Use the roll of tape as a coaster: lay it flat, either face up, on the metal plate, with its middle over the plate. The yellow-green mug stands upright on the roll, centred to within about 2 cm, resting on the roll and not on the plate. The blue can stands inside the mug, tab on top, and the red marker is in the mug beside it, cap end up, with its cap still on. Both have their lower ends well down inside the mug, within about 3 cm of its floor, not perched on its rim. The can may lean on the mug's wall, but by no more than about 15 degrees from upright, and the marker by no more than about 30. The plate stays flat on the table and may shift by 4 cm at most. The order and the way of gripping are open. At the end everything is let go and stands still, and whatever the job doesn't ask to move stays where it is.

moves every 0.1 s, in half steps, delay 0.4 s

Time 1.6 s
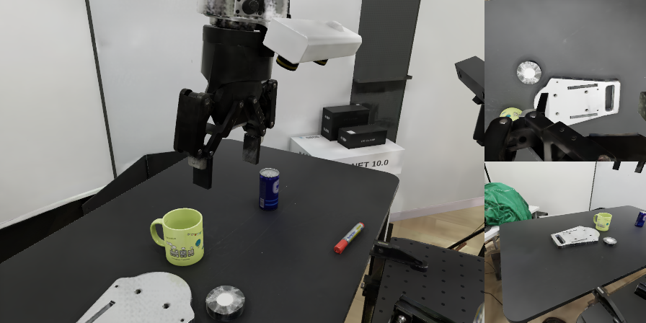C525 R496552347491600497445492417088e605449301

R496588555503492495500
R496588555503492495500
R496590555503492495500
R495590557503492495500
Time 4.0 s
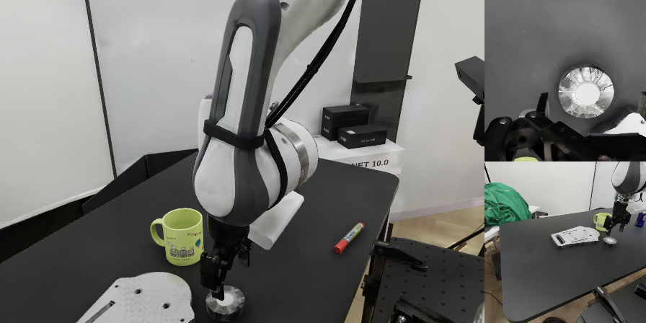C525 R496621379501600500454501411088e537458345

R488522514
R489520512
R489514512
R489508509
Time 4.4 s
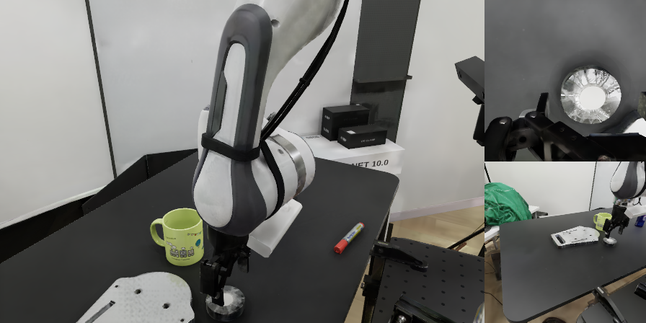C525 R495625380502600500454501411088e534461348

R489504509
R489500509
R489500509
R493500507
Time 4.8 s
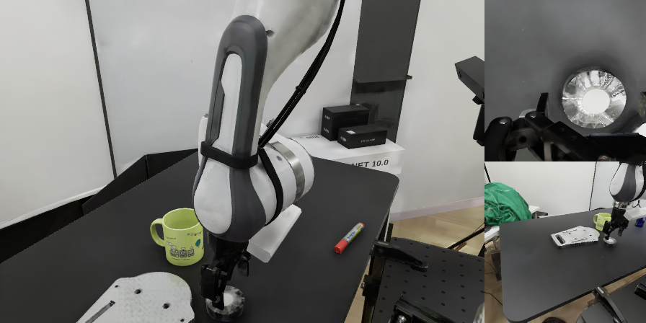C525 R495627380502600500454501411088e532463349

R495502504
hold
hold
hold
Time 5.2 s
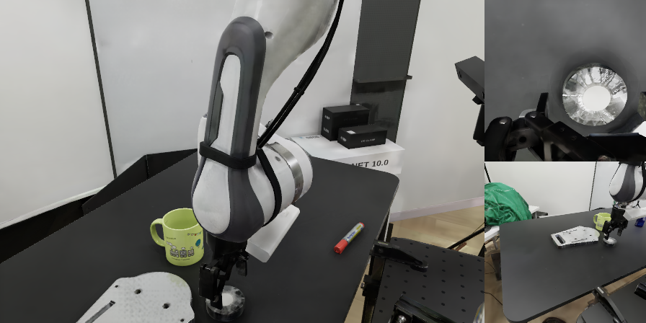C525 R494627381501600500454501411088e532463350

hold
hold
hold
R498506499
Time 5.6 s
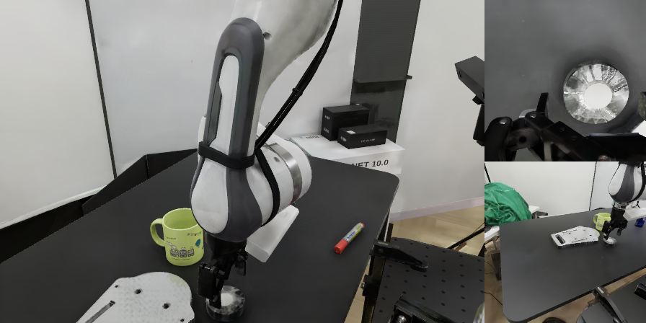C525 R494628381500600500455500411088e532463350

R495512497
R493520495
R492526494
R492528497
R494530498
R494528501
R494526501
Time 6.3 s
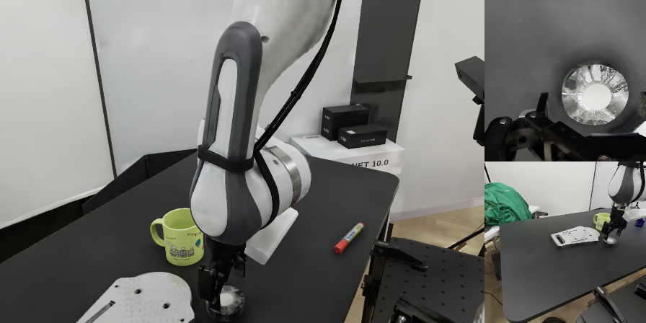C525 R494629381500600500455500411088e531464351

R494518501
R496512499
R496506499
hold
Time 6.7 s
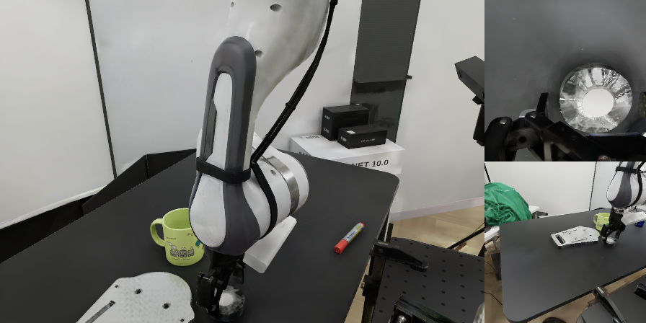C525 R493633381500600500455500411088e529467353

R498500499500502500460
R498500499500502500460
R499500497500502500460
R499500497500502500460
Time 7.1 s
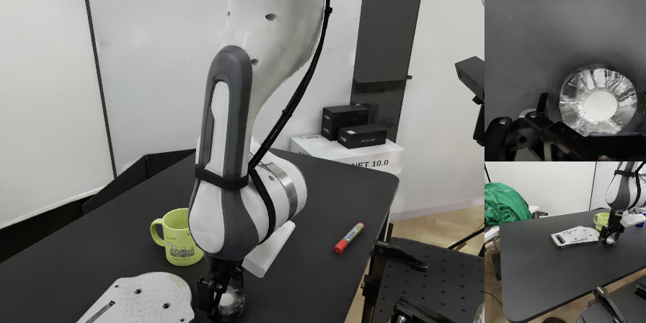C525 R493635381500600500455500411088e527469354

R499500497500502500460
R499500497500500500460
R499500497500500500460
hold
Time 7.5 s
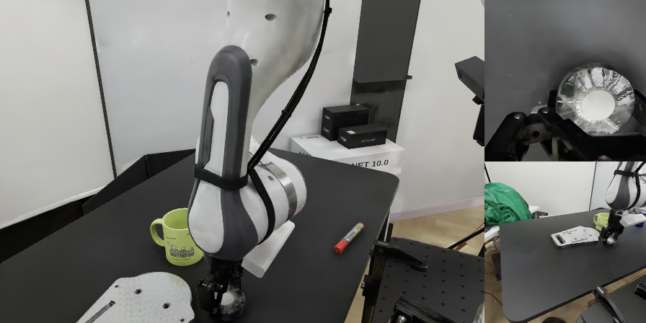C525 R493635381500600500455500411072e527469354

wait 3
R501490498
R501480498
R501464498
R501450498
R504452498
R508458496
R513468492
R514476490
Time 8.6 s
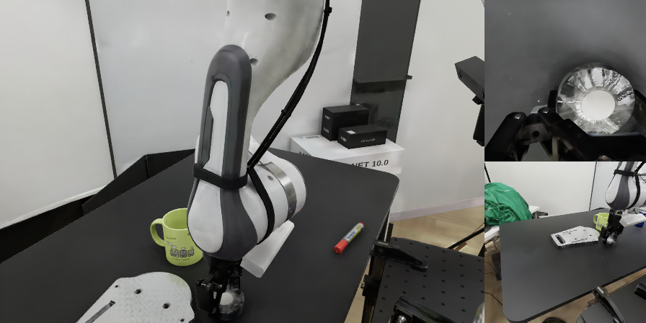C525 R492634381499600500455500411072e528469353

R516480491
R513482492
R511482495
R507484497
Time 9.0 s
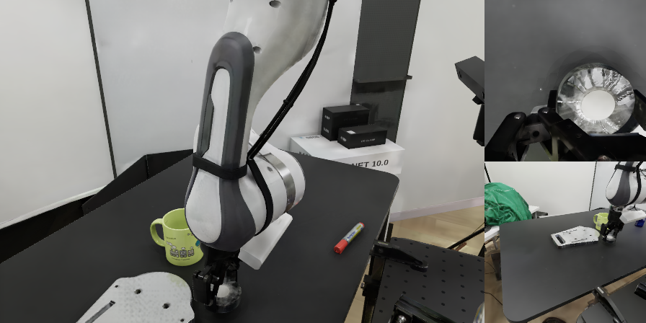C525 R491631382498600501455500411072e529466352

R506490499
R504496501
R503502502
R502506504
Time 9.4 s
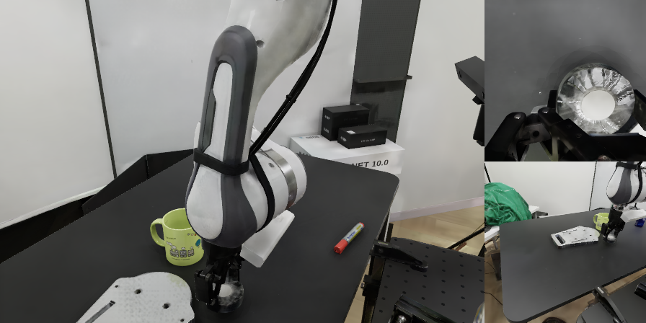C525 R492629381499600500454500411072e530465351

R499506504
R499506504
R498506503
R498506503
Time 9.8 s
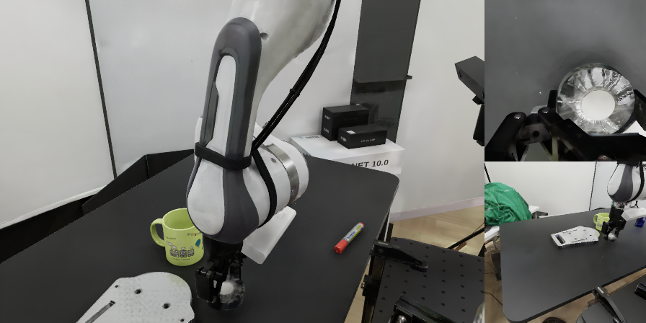C525 R492628380500600500454500411072e531463350

R496506502
R496506502
R496506502
R496504502
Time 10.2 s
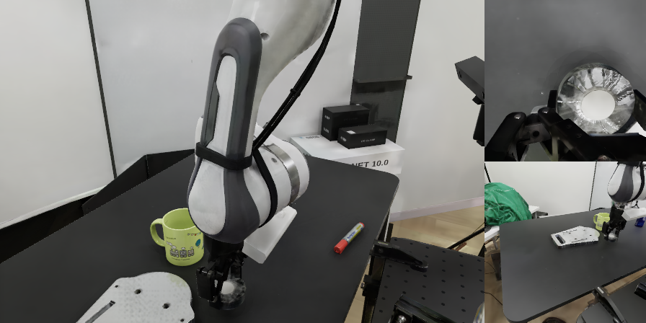C525 R493628381500600500455500411072e531464350

R496504502
R495502504
R496502502
hold
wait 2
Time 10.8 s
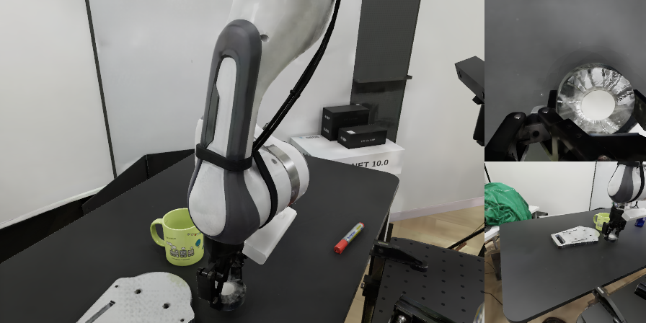C525 R493628381500600500455500411072e531464350

hold
R477492494
R456484489
R432476482
R421472477
R415470475
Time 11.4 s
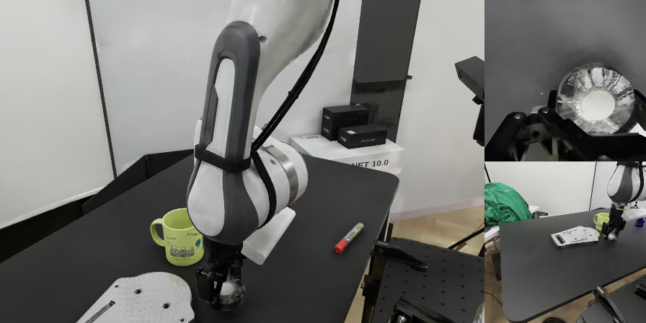C525 R492629381500600500455500411072e531464350

R417468477
R418470478
R418472478
R417480479
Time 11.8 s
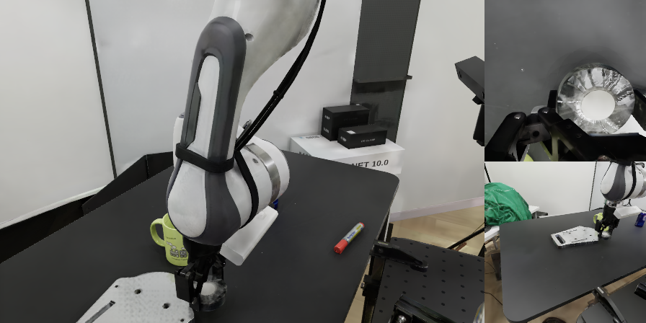C525 R482626378499600501455500411072e529464347

R419488480
R443496487
R451512490
R458522493
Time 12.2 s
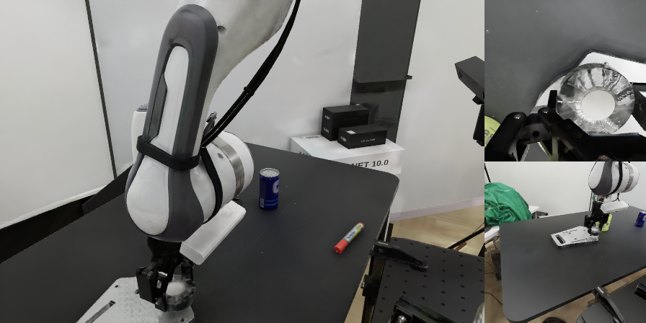C525 R469622375498600501455500411072e526464342

R463526494
R472522495
R481524496
R488524499
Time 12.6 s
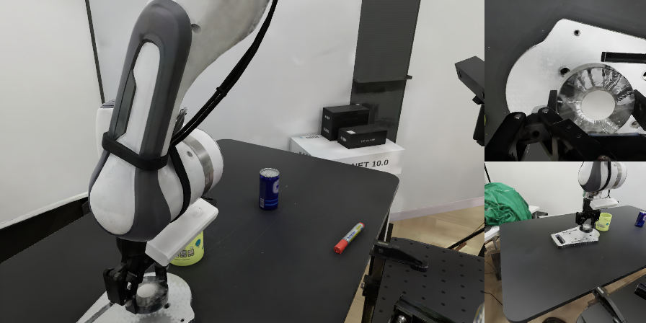C525 R459621372498600501455500411072e523466340

R493524500
R494522501
R496516499
R497516501
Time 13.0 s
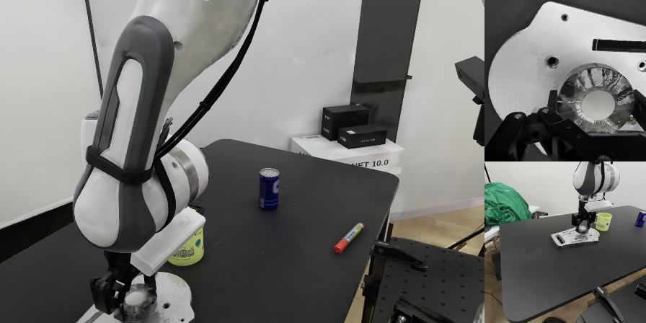C525 R454625371498600501455500411072e519470340

R497516501
R497518501
R497514501
R497508501
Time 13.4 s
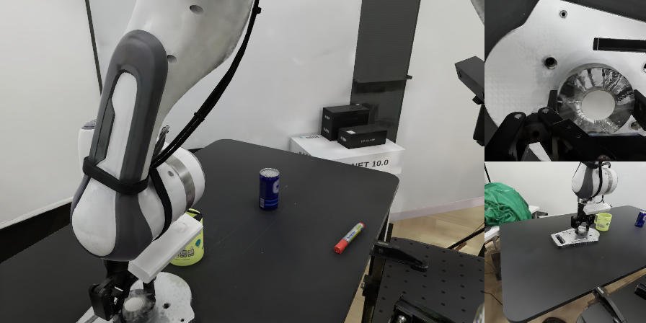C525 R454628371499600500455500411072e517472340

R497506501
R498506499
R498506499
R498506499
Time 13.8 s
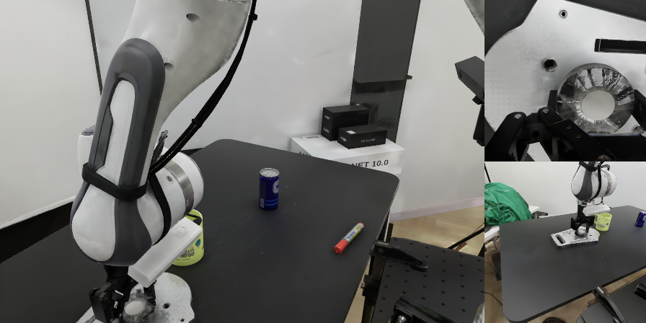C525 R454630371500600500455500411072e516473341

R498506499
R498506499
R498506499
R500506500500502500516
R500506500500502500516
R500506500500502500516
R500504500500500500510
hold
R499492502
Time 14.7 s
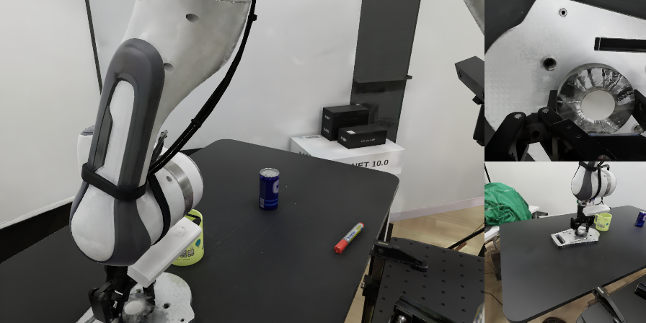C525 R453630371500600500455500411075e516474341

R499490502
R500490500
R503490499
R504492498
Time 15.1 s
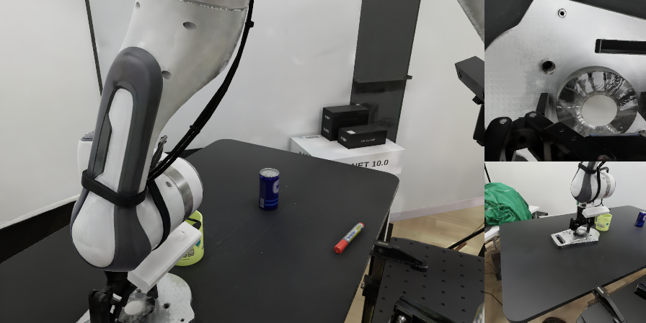C525 R453632371500600500454500411088e515475341

R504492498
R504492498
R506470499498502499500
R508450498
R519434515498510499460
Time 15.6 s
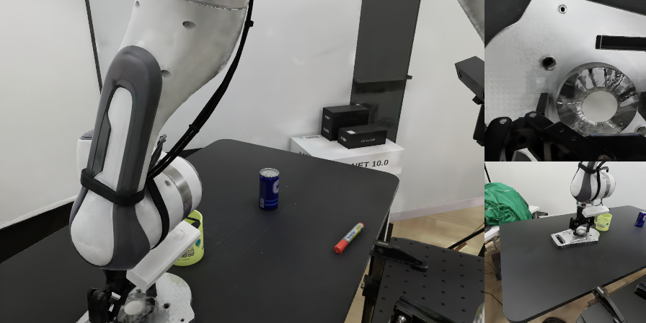C525 R453631371500600501454500411088e515475341

R531424529497518498460
R543426544498526496460
R549432553498530496460
R552440558497534498467
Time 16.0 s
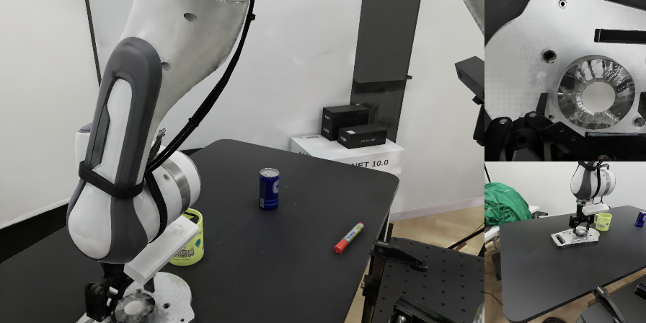C525 R452628372499600501454500411087e517473340

R551446560497534498477
R552450562497536498487
R551452564495536497500
R549454563495538497500
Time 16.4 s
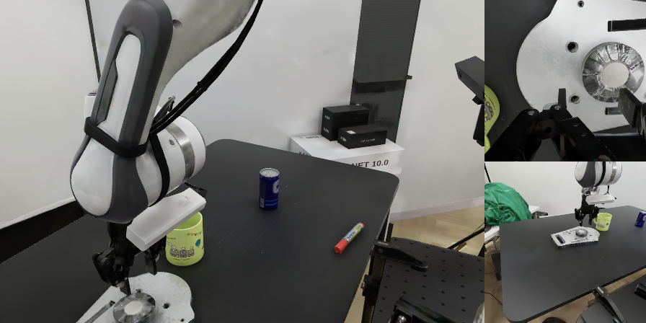C525 R455617380499600502444501417051e522466339

R549456563496538499500
R547458566496536499500
R547462566496536499500
R547466569497536498500
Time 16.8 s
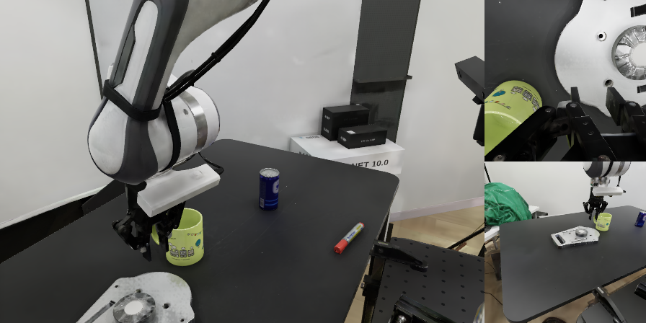C525 R461609390499600502430501428032e528462340

R543468571497534498500
R541474574497532498500
R538480575496530499500
R527490555496522499500
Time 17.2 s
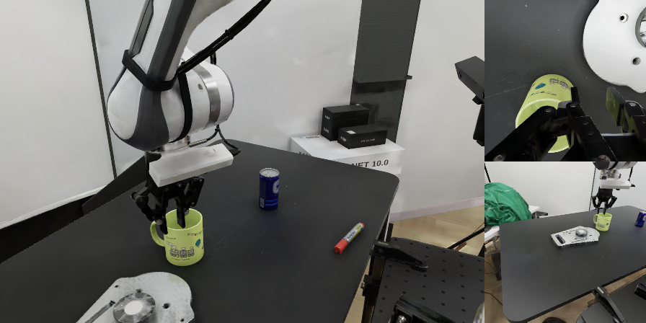C525 R468603401499600502418500442032e532459342

R524504550496516499500
R519514542495510497500
R518520541495506497500
R513524538497504498500
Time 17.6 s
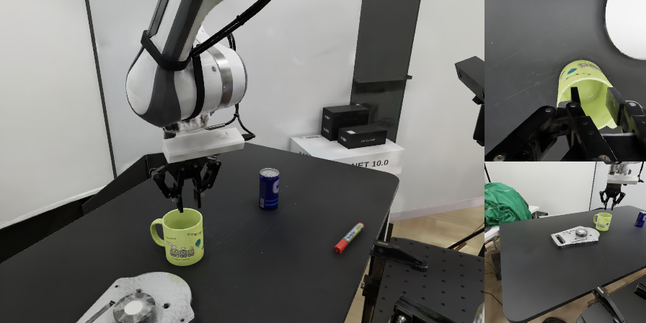C525 R474599412499600502410500456032e535458344

R509532533
R505536525
R501538520
R496538519
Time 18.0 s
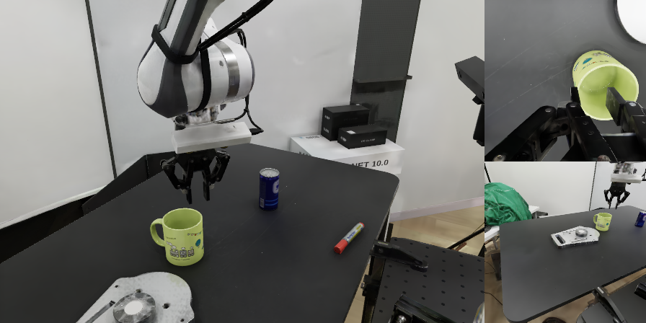C525 R478598417499600501408500461032e536458346

R496536519
R495536521
R495534521
R495528518
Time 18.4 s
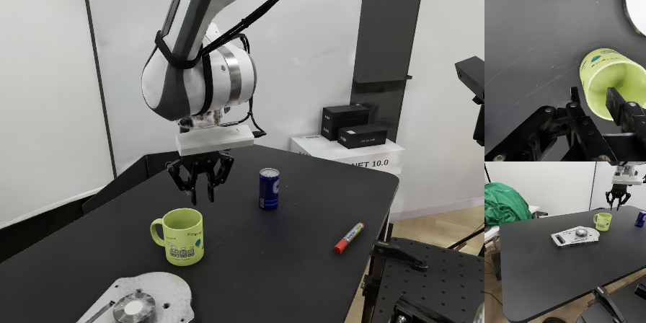C525 R479601419500600501407500463032e535460347

R491524516
R491520513
R491518513
R491516513
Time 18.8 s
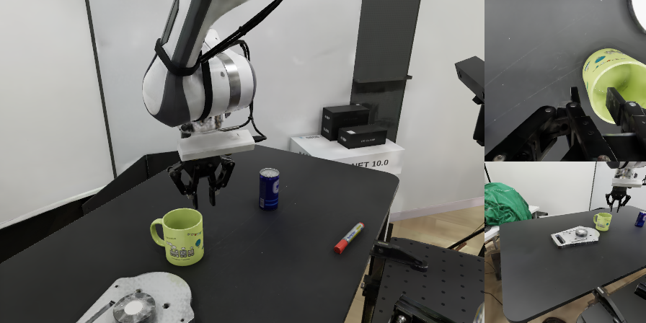C525 R480603420500600501407501463032e533461348

R491516513
R494516513
R496514509
R497508505
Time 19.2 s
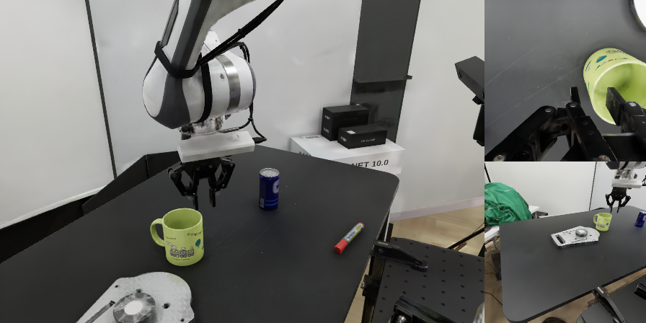C525 R480604421501600501407501463032e533462349

hold
R497498498
R499494497
R502496497
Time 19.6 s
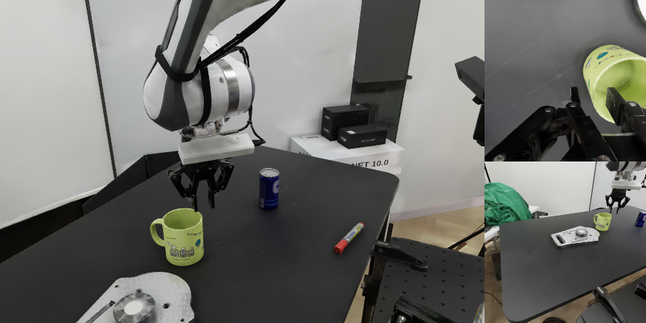C525 R479606422500600500408500461032e532463351

R504496498
R504496498
R504496498
R504496498
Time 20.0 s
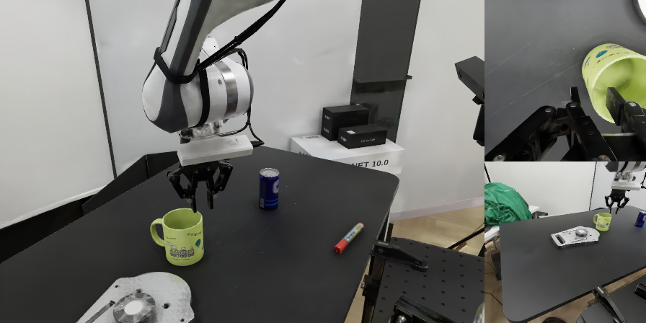C525 R479607422500600500408500461032e532464351

R504496498
R504496498
R504496498
R502496497
R504496498
R505498496
R505498496
R505500496
R502500497
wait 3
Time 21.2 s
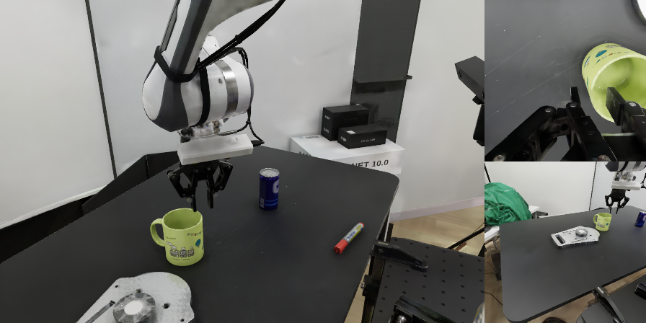C525 R479606422499600500408500461032e532464351

hold
R497508501
R494516501
R492524504
R489532505
R488540506
R486544510
R483546510
R481546514
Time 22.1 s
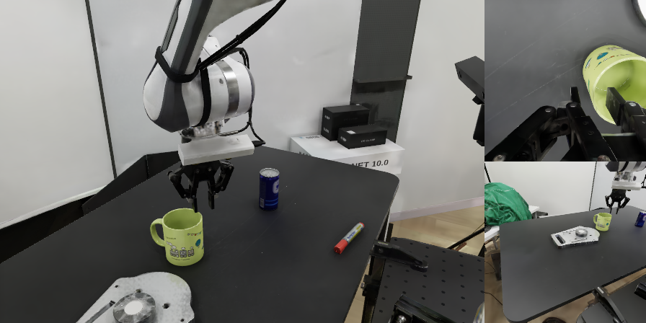C525 R479607422500600500408500461032e532464351

R478544514
R480542515
R480534515
R480528515
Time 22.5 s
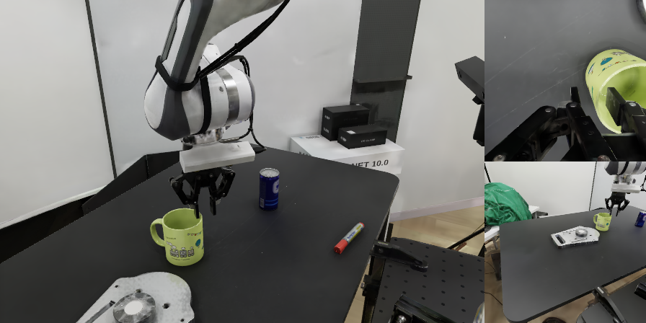C525 R480610421501600500408500462032e531465352

R480522515
R480518515
R483516515501498503468
R483516515501498503468
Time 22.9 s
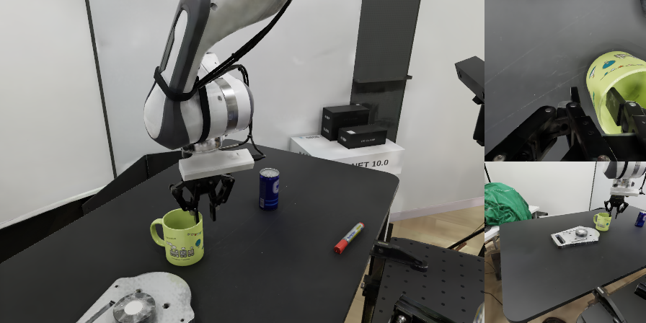C525 R480614421501600500408501462032e529467353

R485516514499498502471
R490514510500500500481
R495508507500500500491
R503508499498500499495
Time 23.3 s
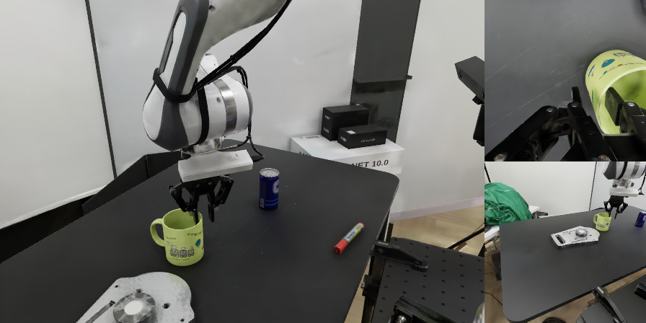C525 R479614422501600500408501462025e529468354

R502508497498500499495
R502506497498500499495
R502506497
R503506495
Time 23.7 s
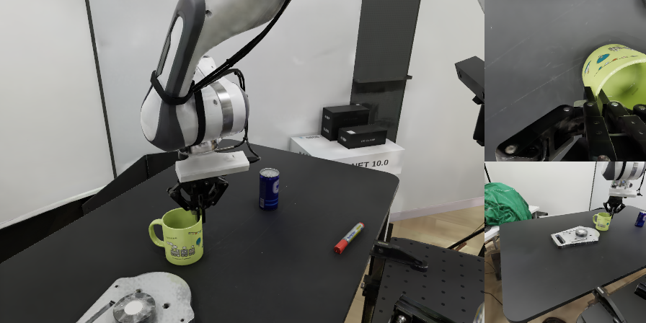C525 R477615424499600500408500461006e528470355

R503506495
R503506495
R503492495
R503476495
R503454495
R503432495
R505434496
R506438495
R509448494
R513458492
R513462492
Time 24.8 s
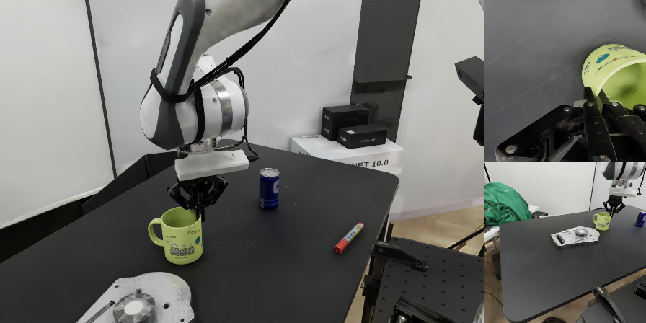C525 R476614424499600500408499461006e528469355

R515464493
R513466492
R508474491
R508484488
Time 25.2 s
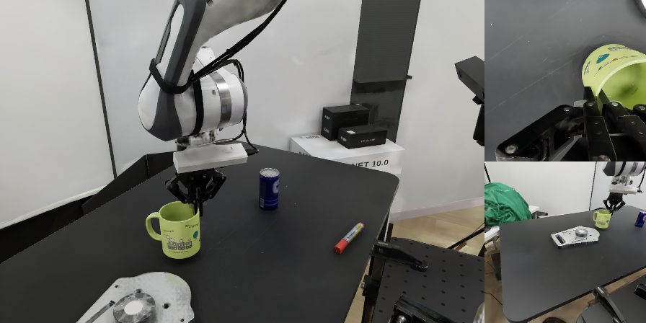C525 R476611424498600500408498461006e529468354

R504496491
R502504494
R500506500
R499506504
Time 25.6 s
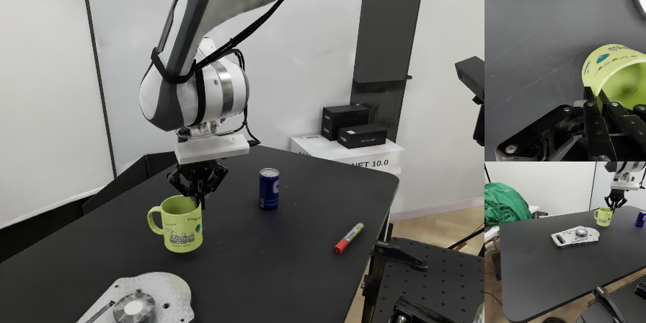C525 R477607424499600499408499460006e531466353

R497504508
R497504508
R495504507
R495504507
